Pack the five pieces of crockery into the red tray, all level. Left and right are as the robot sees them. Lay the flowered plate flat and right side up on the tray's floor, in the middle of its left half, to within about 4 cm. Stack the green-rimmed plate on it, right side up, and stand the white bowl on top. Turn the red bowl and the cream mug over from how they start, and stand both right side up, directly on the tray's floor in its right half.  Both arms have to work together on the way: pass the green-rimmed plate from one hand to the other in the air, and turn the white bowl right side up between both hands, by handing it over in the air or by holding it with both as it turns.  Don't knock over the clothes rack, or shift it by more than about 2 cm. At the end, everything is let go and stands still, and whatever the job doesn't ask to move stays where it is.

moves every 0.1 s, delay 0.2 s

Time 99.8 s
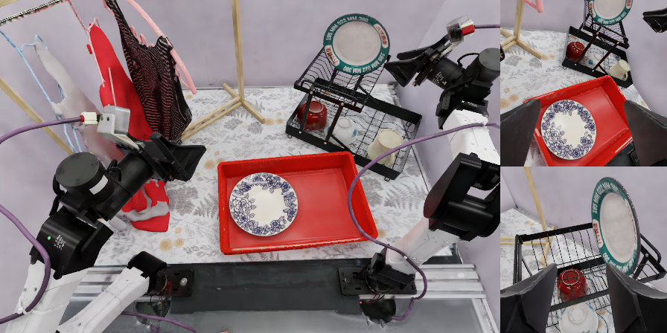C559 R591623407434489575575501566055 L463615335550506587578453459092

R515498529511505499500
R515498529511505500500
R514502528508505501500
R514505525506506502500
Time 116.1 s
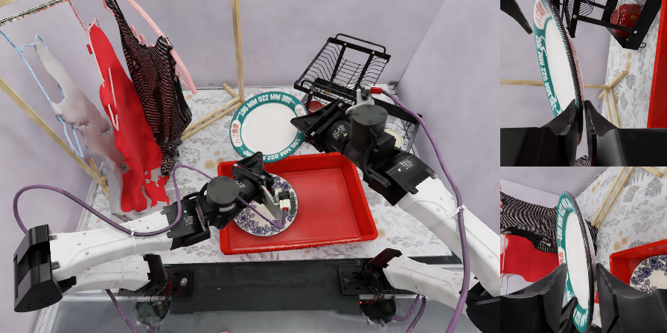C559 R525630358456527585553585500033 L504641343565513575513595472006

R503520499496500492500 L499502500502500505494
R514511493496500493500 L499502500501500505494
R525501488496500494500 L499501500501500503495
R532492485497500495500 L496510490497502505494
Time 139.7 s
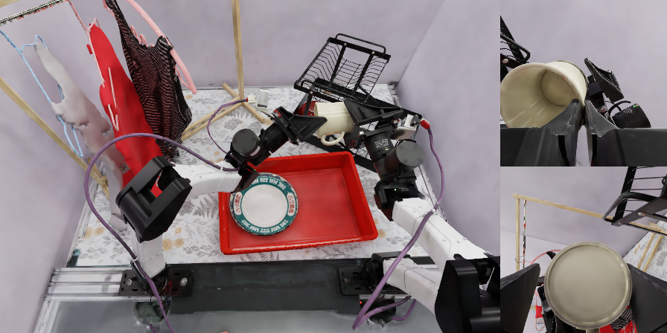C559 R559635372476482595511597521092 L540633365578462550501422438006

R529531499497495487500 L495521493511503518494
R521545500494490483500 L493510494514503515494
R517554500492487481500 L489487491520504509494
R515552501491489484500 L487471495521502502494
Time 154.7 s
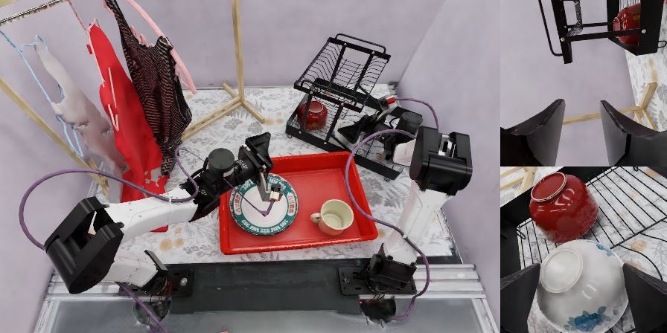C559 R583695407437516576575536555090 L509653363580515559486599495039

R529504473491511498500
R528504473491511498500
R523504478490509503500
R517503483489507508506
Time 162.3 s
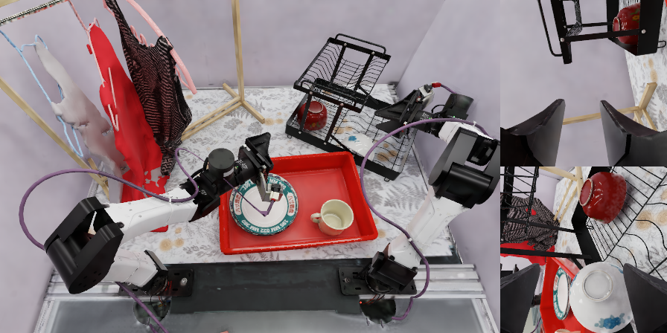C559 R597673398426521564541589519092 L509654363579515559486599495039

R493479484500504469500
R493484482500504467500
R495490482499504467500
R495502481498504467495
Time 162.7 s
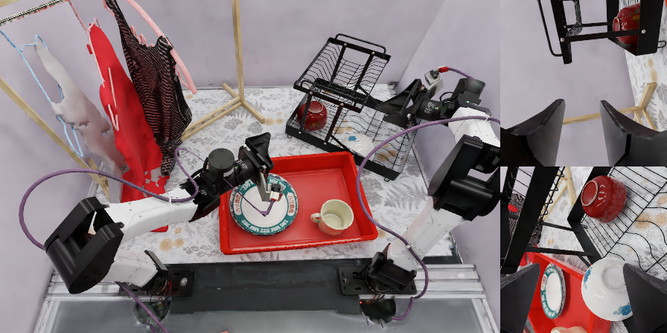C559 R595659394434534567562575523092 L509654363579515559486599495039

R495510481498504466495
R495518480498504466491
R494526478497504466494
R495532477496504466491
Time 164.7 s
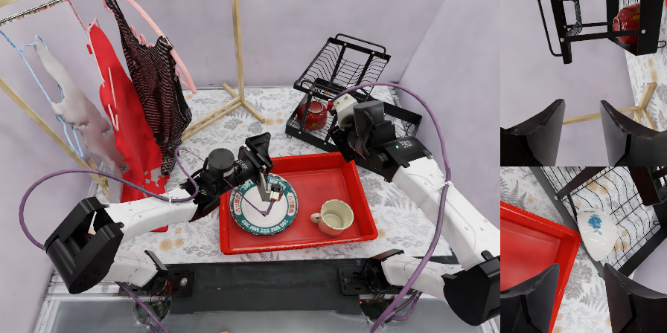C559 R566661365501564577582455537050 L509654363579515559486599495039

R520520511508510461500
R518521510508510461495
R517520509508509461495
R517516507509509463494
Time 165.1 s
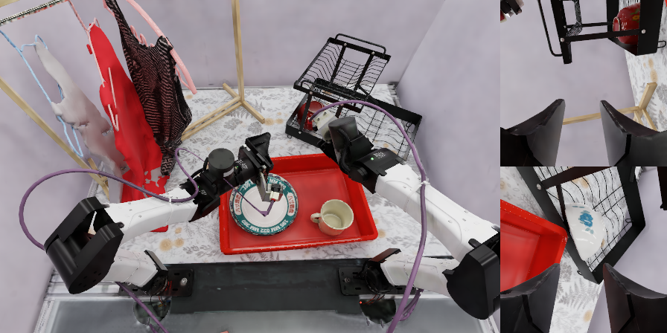C559 R567667366518557580566432533048 L509654363579515559486599495039

R517512506509509466500
R516508503509509470500
R515503500507509477500
R515503498506509479500
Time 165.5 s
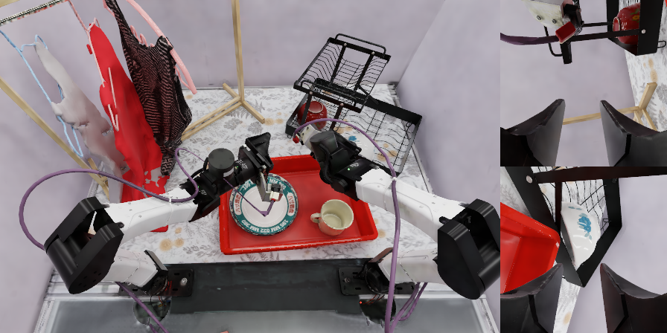C559 R567673369531546583545416529042 L509654363579515559486599495039

R514505497505508479500
R514510496504508478500
R513514494503508477500
R513510494503508479500
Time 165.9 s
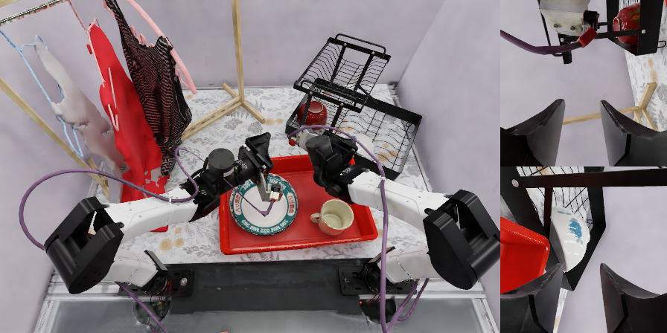C559 R568674371536537586535410524042 L509654363579515559486599495039

R513505492503509483500
R513502491502509487500
R513502490501509489500
R513505489500509490500
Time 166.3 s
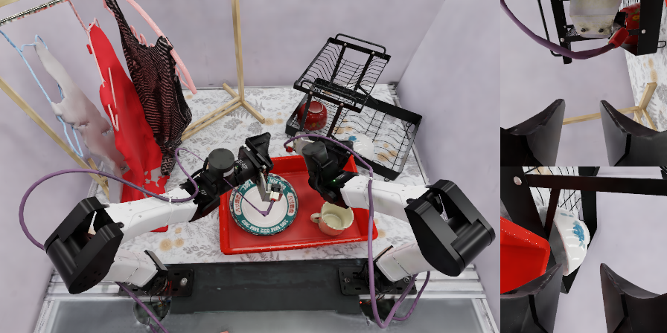C559 R568676372538530587525406522042 L509654363579515559486599495039

R513506489499509490500
R513507489499508491500
R512504490500507493500
R510499492501506495500
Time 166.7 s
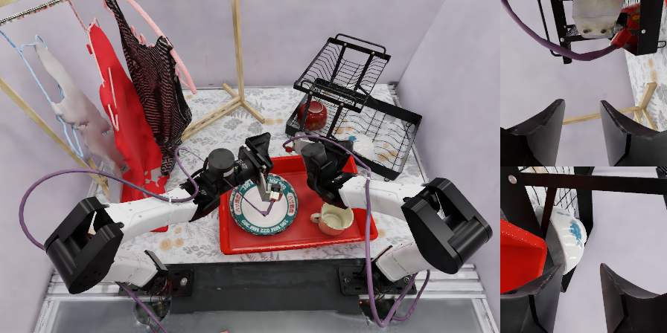C559 R568677372541528587522405521042 L509654363579515559486599495039

R507495496502505497500
R504496498502503499500
R502498499
hold
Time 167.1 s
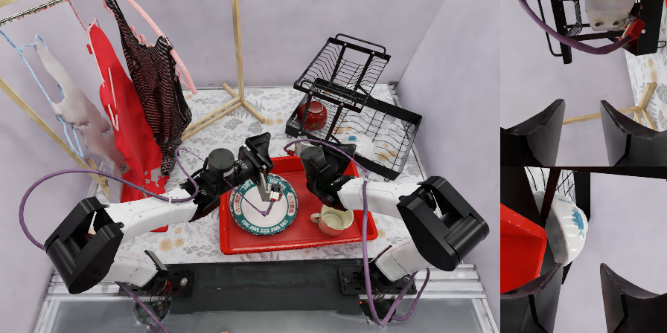C559 R570677370547526585518404520042 L509654363579515559486599495039

hold
hold
hold
R502504502499498500500
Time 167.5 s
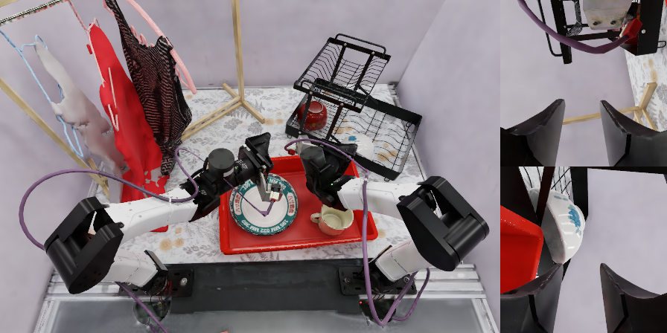C559 R571677369548525584518403519042 L509654363579515559486599495039

R505507504499496500500
R508511506499494500500
R508512508499492501500
R505508509500493502500
R500503509501494502500
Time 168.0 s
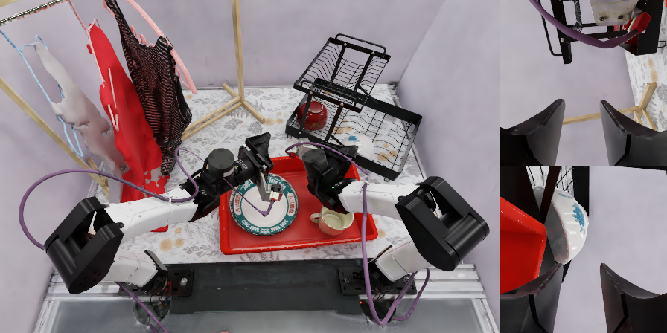C559 R573679369546525585516403520042 L509654363579515559486599495039

R501501513501495502500
R506503517500497502500
R511505520499497501500
R512506521499497501500
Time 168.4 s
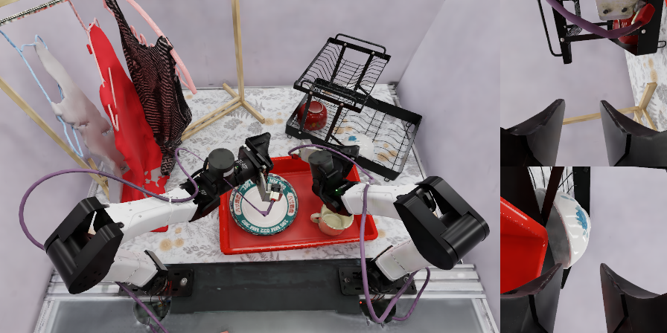C559 R574680371544525586516403520042 L509654363579515559486599495039

R508502522501496502500
R506499522502496503500
R505497522502496503500
R505495522502496503500
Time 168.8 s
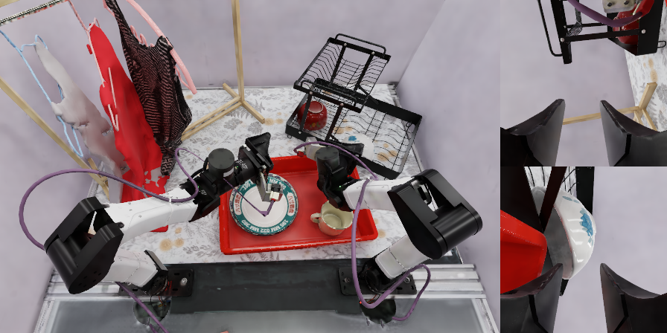C559 R579683374545526585515404522042 L509654363579515559486599495039

R501495519503496503485
R497494517503496503485
R494494515504496503477
R495495513504496503487
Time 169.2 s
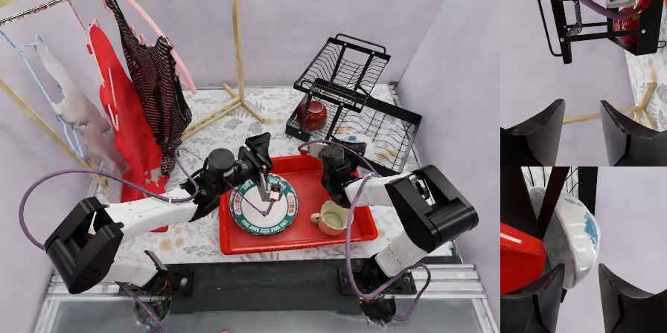C559 R582684376545527585515404523033 L509654363579515559486599495039

R498494516503497503476
R502496516500497502481
R505489518498497501485
R506485517497496501489
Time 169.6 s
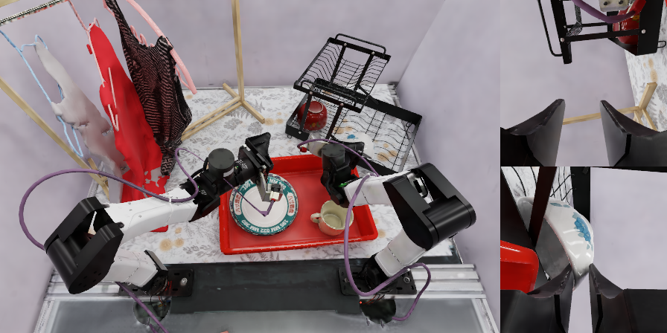C559 R581682379544523587516403518015 L509654363579515559486599495039

R505480516495495501493
R505471515496495501495
R506457511499496501495
R505442509503497501495
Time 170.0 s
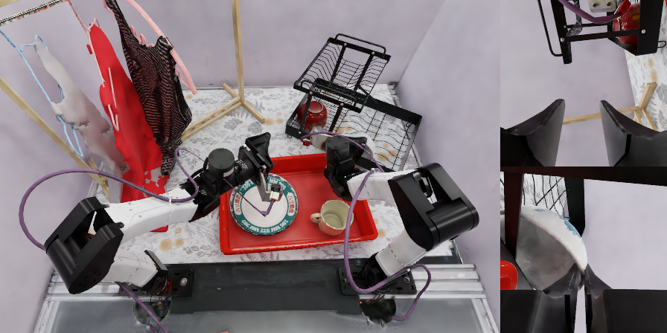C559 R583679382544525586516403520006 L509654363579515559486599495039

R502443508506497501495
R503439506506497501495
R504440504506497501495
R504449504504498501495
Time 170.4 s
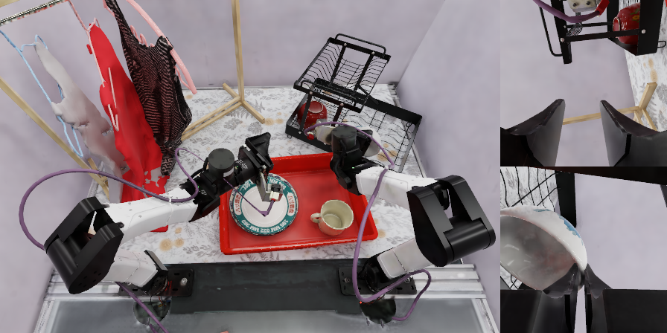C559 R585670382543527586515404523006 L509654363579515559486599495039

R497451492506498501495
R490456481505498501495
R484463468504498501495
R481467461505499501495
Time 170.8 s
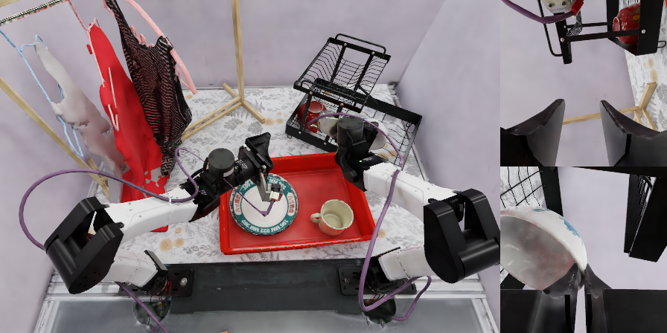C559 R586661381543527586514404523006 L509654363579515559486599495039

R485475463504501502495
R487483462503504501495
R486488462501505501495
R489490468501505501495
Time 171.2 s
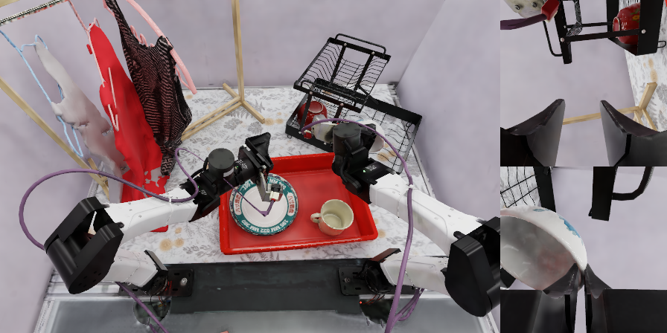C559 R577653371538524589513403521006 L509654363579515559486599495039

R484482478501504502495
R481472488502504503495
R478466494503504504495
R473462503504503505495 L504499501503500499500
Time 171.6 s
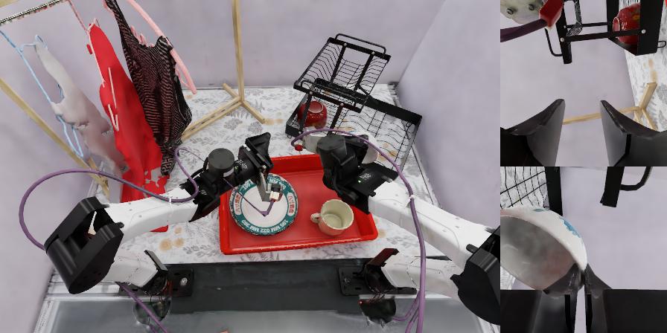C559 R571653364538527588510404525006 L509654363579515559486599495039

R473465506503503504495 L507498503507500498500
R472465509502503503495 L511497504511500496500
R479470506502503503495 L510500504510500497500
R479469506503503504495 L511502504511499497500
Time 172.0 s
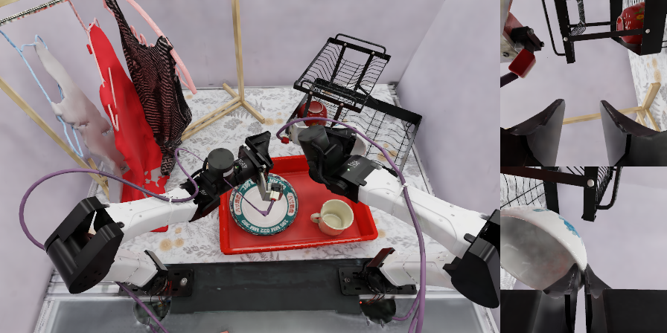C559 R561646365536528589512404525006 L509652363580512559487599498039

R479468506502503503495 L512497502512500496500
R473463509502502503495 L515494502515500495500
R479468506503502503495 L512497501512500496500
R480469505503502503495 L511497501512500496500
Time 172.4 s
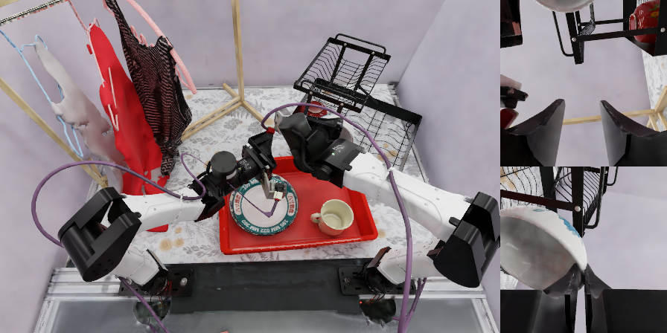C559 R551640369534530589513405527006 L511652365579504561490599507039

R480469505502502502495 L511495500513500495500
R475464508502502502495 L512494501514500495500
R479467506502502502495 L511496500512500496500
R485471503502502502495 L510494500511500496500
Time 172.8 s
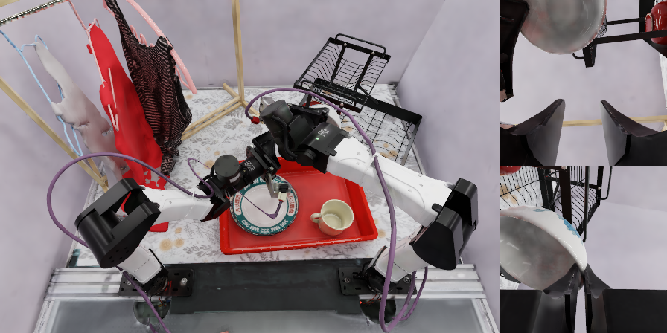C559 R542635373532531590514405528006 L514652366579495561492598517039

R491475501 L509489499511500495500
R492475501502502501495 L510490499510500495500
R492476501502502501495 L510492500509500496500
R495478500502502501495 L509491500508500496500
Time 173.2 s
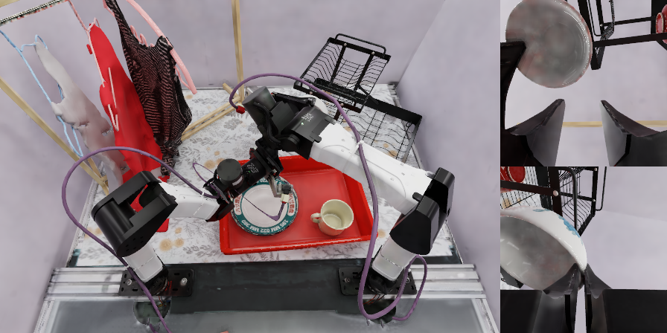C559 R533629376530532590516406529006 L516653367579488560494596526039

R497479499503502501495 L509489501507500496500
R498480499503502501495 L509489500507500496500
R499480499503502502495 L509490500506500496500
R498479499503502502495 L509493500506500497500
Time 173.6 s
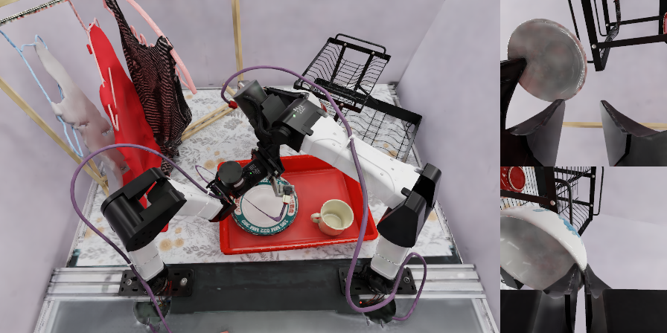C559 R530627377530533590515406530006 L517653367579485559495595530039

R498479499503502502495 L508494501505500497500
R500482498503502502495 L508494501504500497500
R503484497503502502495 L507494500503501497500
R505486496503503502495 L507495500503501498500
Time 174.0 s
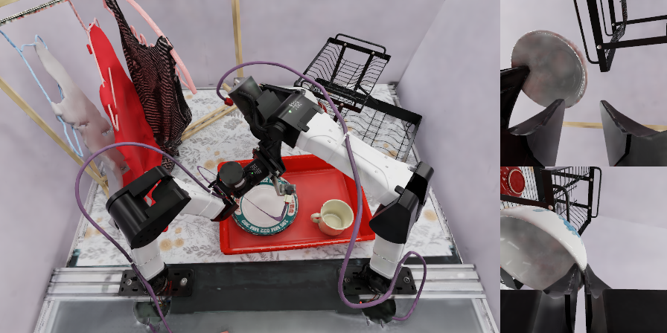C559 R527625378529533590515406530006 L518652367579482559497594534039

R506485497503503502495 L506496500502501498500
R506485497504503502495 L507496500
R505485497504502502495 L506497500
R506486497504502502495 L504498499
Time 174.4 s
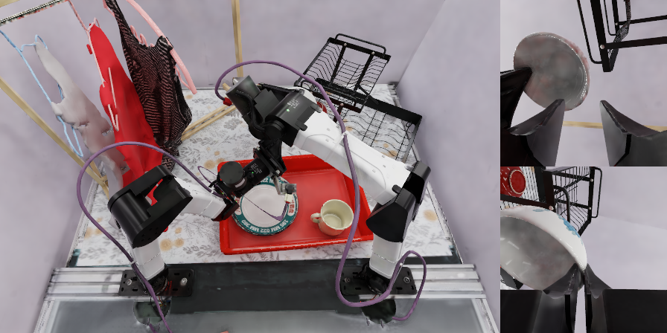C559 R527625378529534589515406531006 L518651367579480559498594535039

R505487497504502502495 L502500499
R505489497503502501495
R504491498
R503495498
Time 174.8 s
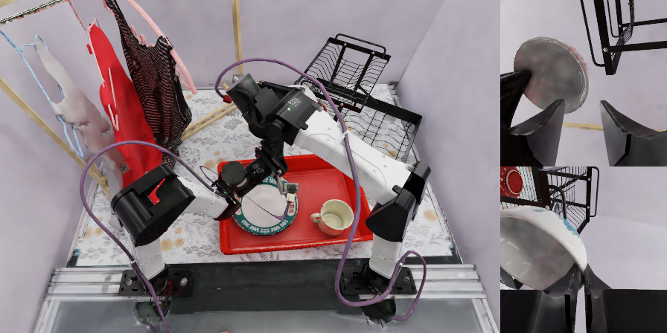C559 R527624378530532590516406529006 L519651367579479558499593536039

R502498498
hold
hold
hold
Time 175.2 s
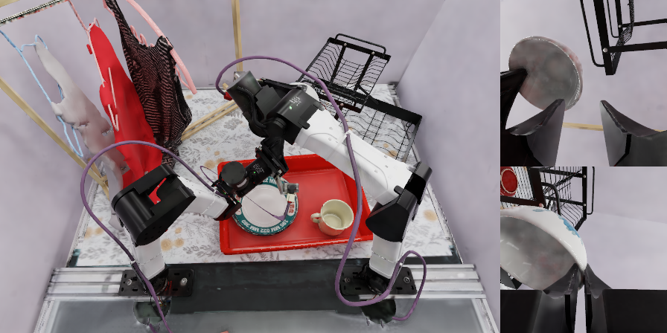C559 R528622378531531590517405527006 L519651367579479558499593536039

L505497510502497499500
L509494518503495498500
L511493523504494498500
L508493521503495499500
L505494517502496499500
R500503501 L503494515
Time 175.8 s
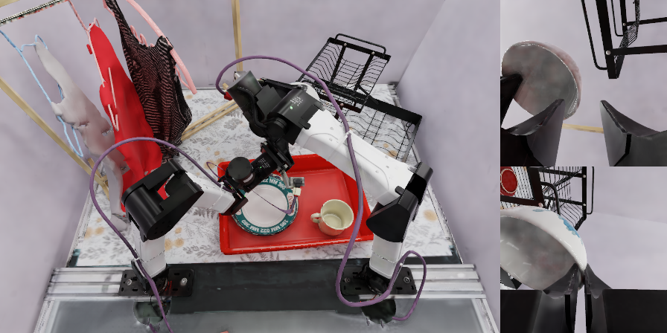C559 R528621377531531590517405527006 L523649372577476559500592539039

R499503501 L503497513
R499504501 L502501512498498502500
R499503501 L502504512497498503500
R499503501 L502505514497498503500
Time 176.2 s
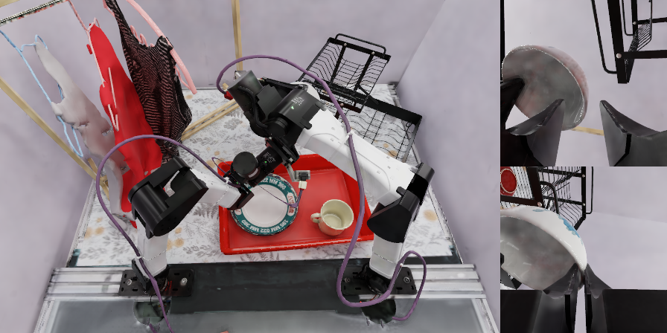C559 R528621377531531590517405526006 L526645374576471559502591542039

R499502501 L502506515497498503500
R499502501 L500507514497498503500
R499502501 L498509511497498503500
R499502501 L497509509497499503500
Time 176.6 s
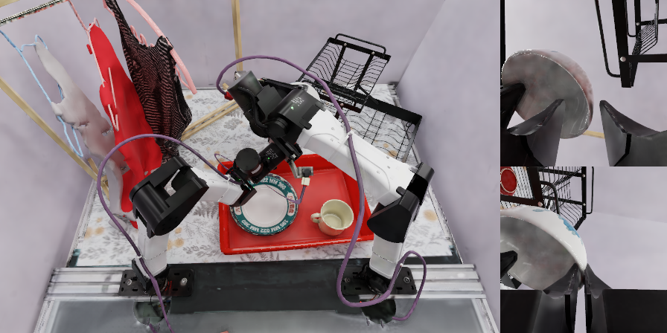C559 R528621377531531590517405527006 L527644376576471559502591542039

R499502501 L497508508497499503460
R499502501 L497508508497499503460
R499502501 L497507508498499502473
R499502501 L497502504500499501495
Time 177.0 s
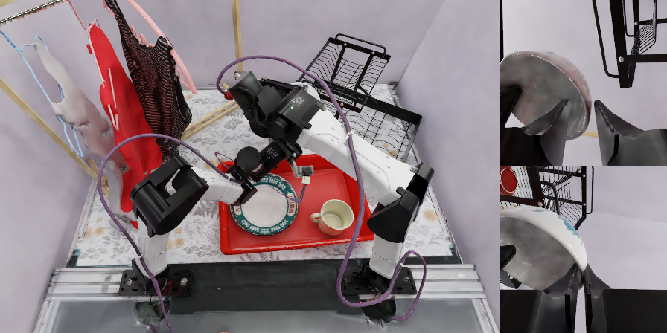C559 R528621377531531590517405526006 L527645377576473560501591540017

R499502501 L498503503500499502495
R499502501 L498503503500499501495
R499502501 L499503503
R499502501 L499503502
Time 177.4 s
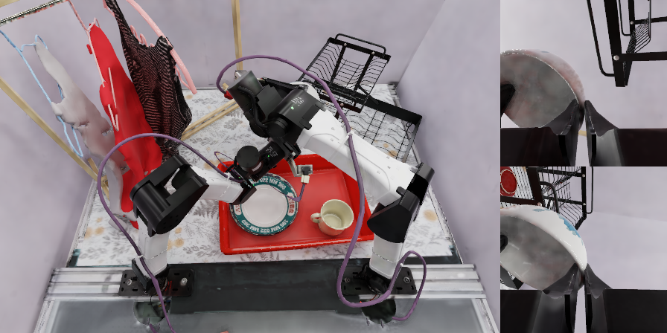C559 R528621377531530590518405526006 L527645378576473560501592540006

R499502501 L499503502
R499502501 L499503502
R499502500 L499503502
R499502500 L499503502
R499502500 L499503502
R499502500 L499503501
R500502500 L500503501
L500502501
L500502501
L500502501
L500502501
L500502501
L500502501
L500502501
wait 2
R500501500500500499521
R500501500500500499521
